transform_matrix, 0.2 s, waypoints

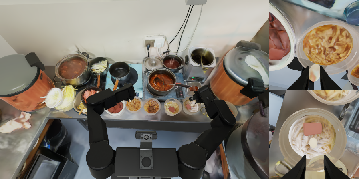R 497 -419 140, 0 17 -98, 92 38 6, 28. L 497 106 144, -10 -1 -100, 31 -95 -2, 17. Camera -86 38 1331, 50 2 -87, 2 -100 -1
right matrix: -0.381 0.924 -0.005 0.497 0.910 0.376 0.174 -0.419 0.163 0.062 -0.985 0.140; gripper: 0.028
left matrix: 0.945 0.313 -0.096 0.497 0.313 -0.950 -0.013 0.106 -0.095 -0.018 -0.995 0.144; gripper: 0.017

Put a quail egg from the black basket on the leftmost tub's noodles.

right matrix: -0.382 0.924 -0.005 0.497 0.910 0.377 0.174 -0.419 0.163 0.062 -0.985 0.140
left matrix: 0.946 0.306 -0.109 0.493 0.304 -0.952 -0.036 0.075 -0.114 0.001 -0.993 0.105; gripper: 0.014
